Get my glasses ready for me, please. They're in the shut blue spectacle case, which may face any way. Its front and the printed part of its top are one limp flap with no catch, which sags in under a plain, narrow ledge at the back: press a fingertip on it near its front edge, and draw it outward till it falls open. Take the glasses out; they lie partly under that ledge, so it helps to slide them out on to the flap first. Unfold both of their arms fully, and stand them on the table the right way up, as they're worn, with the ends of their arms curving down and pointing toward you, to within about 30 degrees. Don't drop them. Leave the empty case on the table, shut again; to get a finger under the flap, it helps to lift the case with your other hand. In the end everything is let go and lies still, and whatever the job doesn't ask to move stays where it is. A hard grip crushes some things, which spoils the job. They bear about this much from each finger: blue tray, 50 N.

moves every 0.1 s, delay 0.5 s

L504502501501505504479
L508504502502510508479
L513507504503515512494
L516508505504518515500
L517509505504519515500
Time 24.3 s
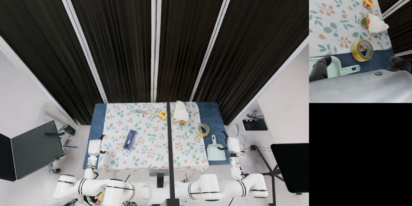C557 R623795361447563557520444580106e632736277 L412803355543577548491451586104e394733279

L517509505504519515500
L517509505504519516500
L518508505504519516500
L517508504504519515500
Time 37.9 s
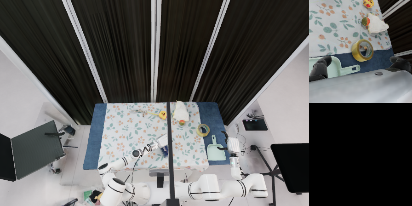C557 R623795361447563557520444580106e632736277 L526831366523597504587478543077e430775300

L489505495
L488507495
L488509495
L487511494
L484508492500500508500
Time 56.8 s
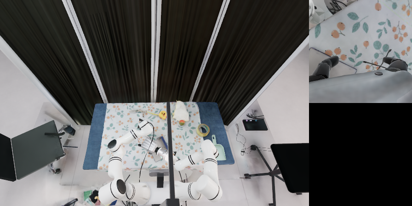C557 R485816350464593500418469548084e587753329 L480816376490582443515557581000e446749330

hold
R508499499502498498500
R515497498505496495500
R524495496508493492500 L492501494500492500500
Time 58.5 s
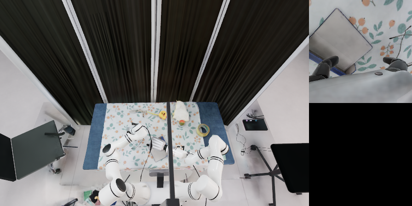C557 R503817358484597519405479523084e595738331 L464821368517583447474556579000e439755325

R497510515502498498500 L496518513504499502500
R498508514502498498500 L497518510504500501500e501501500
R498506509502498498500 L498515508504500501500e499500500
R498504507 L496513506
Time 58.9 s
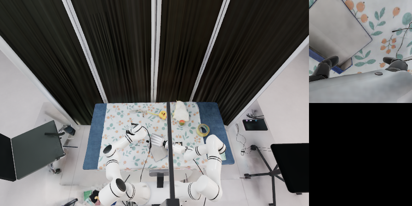C557 R502821367485596522404481520084e592739332 L462827375516586452474550582000e439757324

R498503501 L497511505502500501500
L499510504503501501500
R498500499 L499507501
R498500499 L499503499
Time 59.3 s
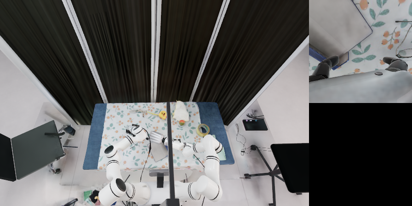C557 R502824373487596524403482518084e588741333 L461833379514589457472545585000e440758324

R498501499
R499501499
hold
hold
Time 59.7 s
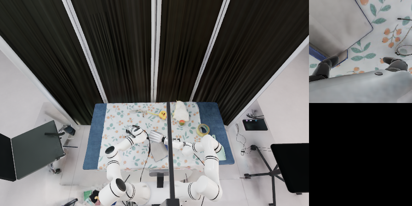C557 R502825374487596525403483517084e587741333 L460838381513591460472542586000e441759323

hold
L499500503498502499528
L499499507496504499528
L500497509496504499516
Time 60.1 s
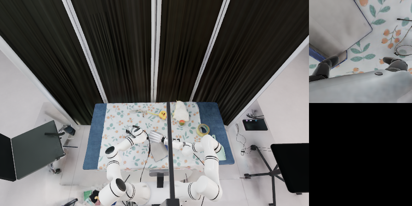C557 R501825374487596524403483517084e587741333 L460838381513591460472542586000e441759323

L501496509497505498505
L501495507496505498500
L500494506496505498500
L502495504498502499500
L501498502
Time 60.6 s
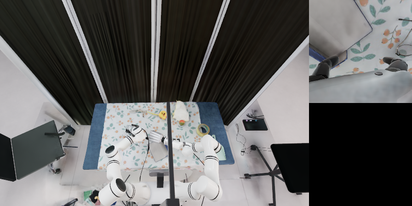C557 R501825374487596524403483517084e587741333 L459838382511589456476545586021e441758324

hold
hold
hold
hold
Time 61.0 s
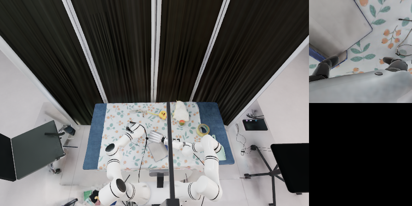C557 R501825374487596524403483517084e587741333 L459836385509587451483550585022e442755326

R500500502499502497521 L501499500500500499475
R500500504498505493521 L501499499500500499475
R499499505497507492511
R499500504496507493500
R500501504496507493500
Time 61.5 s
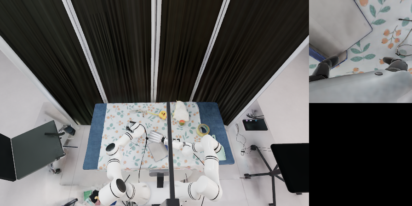C557 R501825374487596524403483517084e587741333 L459836385509586451483550585022e442755326

R500500505497507493500
R500500502498504496500
hold
hold
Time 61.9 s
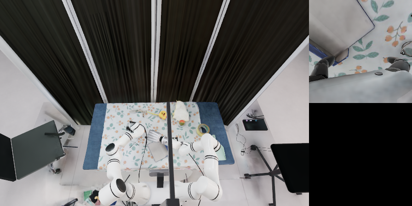C557 R501825376499597524403493523098e585738334 L460836385510586451483550585003e442755326

hold
hold
hold
hold
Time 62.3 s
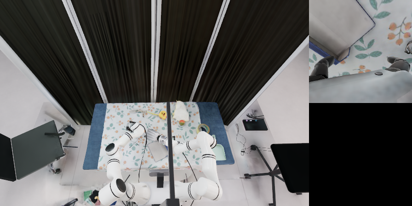C557 R501825377508597521404501530098e578734336 L460836385510586451483550585003e442755326

hold
R483503500500500503500
R466507500500500507500
R456508497500500509500
R458509496500500508500
R470512495500500505500
R483516493
R490519495
R494520497
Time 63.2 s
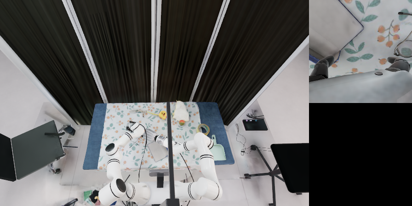C557 R491827377501598521405494531099e574740336 L460836385510586451483550585003e442755326

R495517493
R493513488
R491505480
R490499474
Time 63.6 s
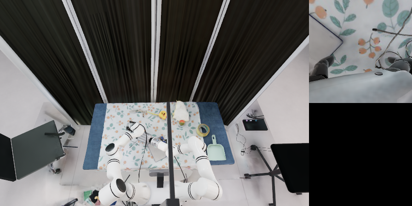C557 R482832375497598521405490531099e568748334 L460836385510586451483550585003e442755326

R487496471
R487496473
R477496484
R467496494
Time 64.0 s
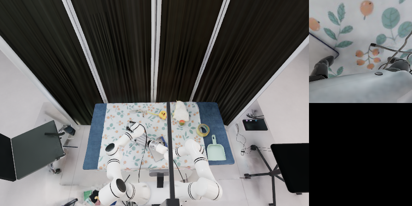C557 R480838372497598522405490530099e564753331 L460836385510586451483550585003e442755326

R470496499
R476498497
R483500498e481496497
R486500499e484496497
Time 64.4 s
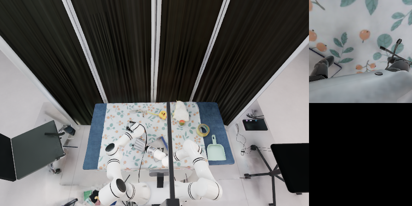C557 R475837361497598522405491530099e561753331 L460836385510586451483550585003e442755326

R493500500
R498500499
R508502504
R517503509
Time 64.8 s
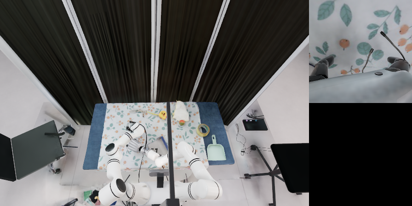C557 R464835360497598521405490531099e552754329 L460836385510586451483550585003e442755326

R529503510
R535502506
R538501505
R538500506
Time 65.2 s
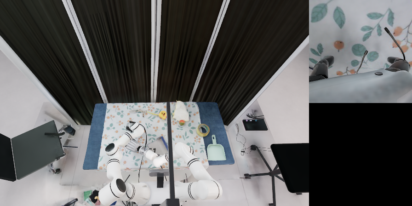C557 R462835360497598521405490531099e550753329 L459836385510586451483550585003e441755326

R538501506e526492505
R538501505e525492503
R529500504
R519500503
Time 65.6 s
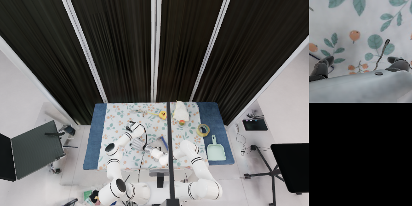C557 R475836363497598521405490530099e560751332 L459836385510586451483550585003e441755326

R512500501
R511501500
R507501500
R504502500 L497499500
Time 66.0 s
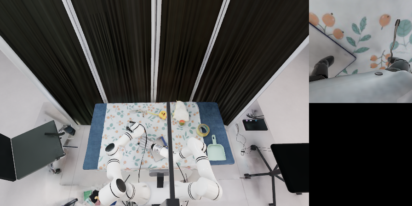C557 R489836366497598521405490530099e569749333 L460836385510586451483550585003e442755326

R502502499 L497499500
R502502499 L497500500
R502502499 L498500500
R502502499 L498500500
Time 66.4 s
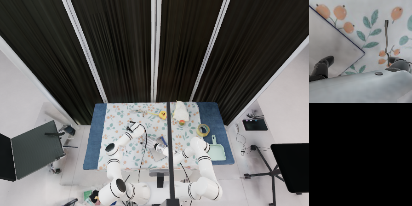C557 R493836366496598521405490530099e573748334 L460836385511586451484551585003e442755326

R501502499
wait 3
R497499499
R494497498
R492485499500499500500
R493474502
R512472511 L503501499
R530477515 L504501499
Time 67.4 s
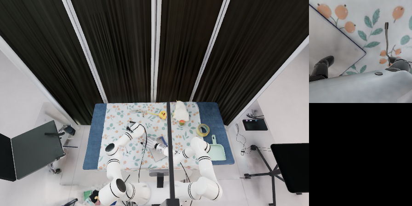C557 R493836366497598521405490531099e573747334 L460836385511586451483550585003e441755326

R544486516502497499500 L503500500503501500500
R547490514502494498500 L503500500507501501500
R537492508503485495500 L501501499508500501500
R524491504504478493500 L500501498507500501500
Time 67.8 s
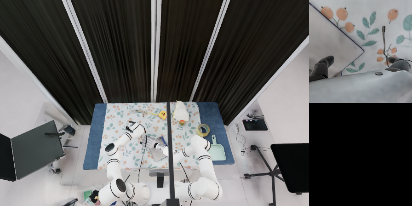C557 R493830366497598520405491530100e575743335 L459835385510587451482550585003e441755326

R518491501505474491500 L500501499507501501500
R516490500505474491500 L501501499508501501500
R515490499506473492500 L501501498508500501500e492502495
R515490498504473493500 L501501498507500501500e493501497
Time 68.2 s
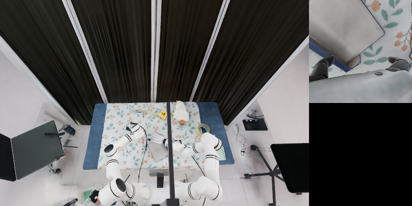C557 R511825371497598518403493521100e586732335 L460835385509590458482543589002e439757324

R513494496503475493500 L498499500504501502500
R510497495503476493500
R504508495501485496500
R499516496500494499500
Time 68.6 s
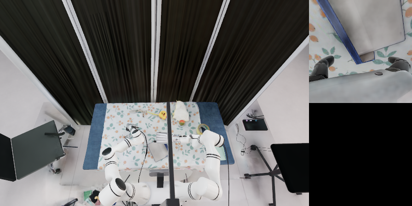C557 R520823371502597522401505487100e584725336 L460836385508595469481532593002e436760321

R497517495
R498512497
R497505498
R497501498
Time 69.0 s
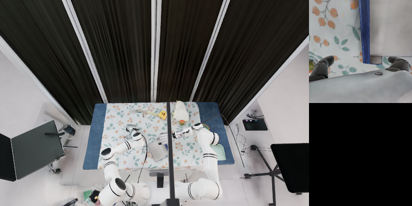C557 R526823372504596527409515460100e579726337 L459836385506596472481529594002e435760320

R497499499
R497499499
R497498499
R498498498
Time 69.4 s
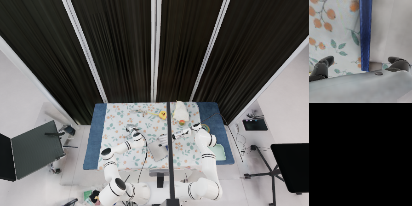C557 R526828371504596526410515459100e578731337 L460836385506596472481529594002e435760320

R498499499
R498499500
hold
hold
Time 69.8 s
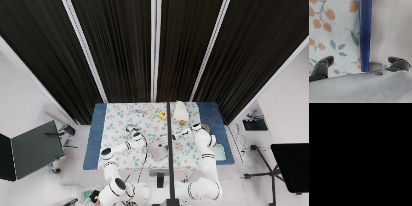C557 R526829371504596526410515459100e578732337 L460836385506596472481529594002e435760320

hold
R499501499497501499460 L500500500503500500500
R498502499493502498460 L500501500506500501500
R499502500496500499461 L500501499507501502500
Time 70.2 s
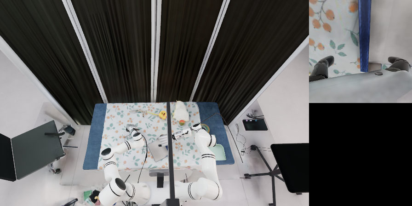C557 R526829370503596526410514459100e577732337 L460836385506596472481529594002e435760320

R500501500499499500478 L500501499508501502500
R502501499499500500494 L500501500504500501500
R503502500 Le499497502
R502502499 Le499495503
R502502499
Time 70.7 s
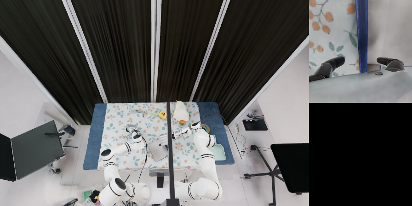C557 R525829370505598521409513460054e576733337 L460836385505597478481523595002e434761319

hold
hold
hold
hold
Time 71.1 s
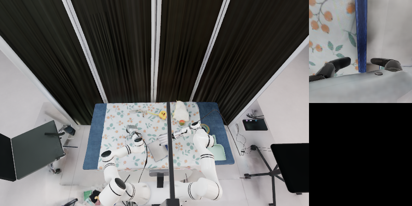C557 R525829370505598520410513459038e576734337 L460836385504598482481518596002e434763317

hold
L500499500500500500540
L500499500500500500540
L500500500500500500539
L500500499500500500523
L500500499500500500511
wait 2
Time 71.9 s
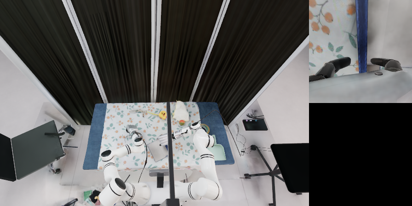C557 R525829370505598520410513459038e576734337 L459836385504598482481518596023e434762318

hold
hold
hold
L500490500
